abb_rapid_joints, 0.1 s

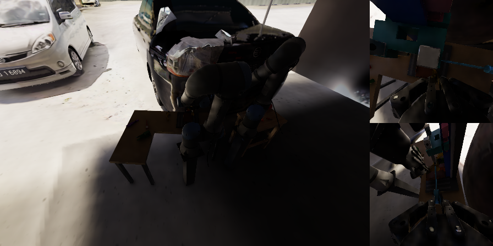R joints -60 -88 -148 -12 123 -27, 326 -51 695, 0 63 -78, 89 -36 -29, 16. L joints -98 -80 -147 -28 94 2, 332 88 663, 25 4 -97, -18 -98 -8, 9. Camera -509 482 1448, 66 -24 -71, -35 -94 0
T_ROB_R: MoveAbsJ [-60.1,-88.3,-147.6,-12.0,123.0,-27.3], vmax, fine, tool0;
T_ROB_R: g_MoveTo 15.6;
T_ROB_L: MoveAbsJ [-98.2,-80.4,-147.5,-28.2,94.2,2.4], vmax, fine, tool0;
T_ROB_L: g_MoveTo 8.7;

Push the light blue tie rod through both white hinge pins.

T_ROB_R: g_MoveTo 0.5;
T_ROB_L: MoveAbsJ [-98.2,-80.1,-147.2,-28.7,94.2,2.3], vmax, fine, tool0;
T_ROB_L: g_MoveTo 0.0;
